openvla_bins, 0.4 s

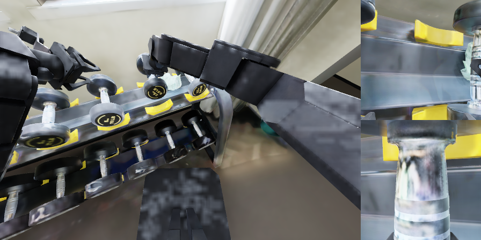R -144 -219 501, -45 21 87, 87 -12 48, 32. L -299 -155 339, 18 -24 95, 78 -55 -29, 57. Base. Camera 437, 1 -51 -86

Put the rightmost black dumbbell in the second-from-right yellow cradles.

129 130 132 127 129 128 0 127 130 130 126 128 128 147 128 128 128
